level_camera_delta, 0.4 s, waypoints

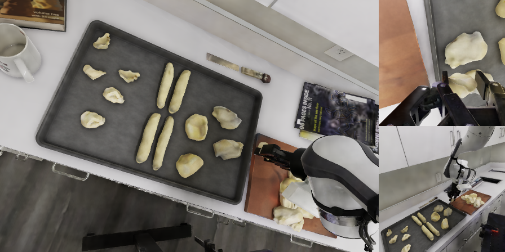R 422 602 68, -21 95 24, -89 -29 36, 41. Camera 724, 31 93 21, 95 -32 0

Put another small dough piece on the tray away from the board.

R361510585509492477460
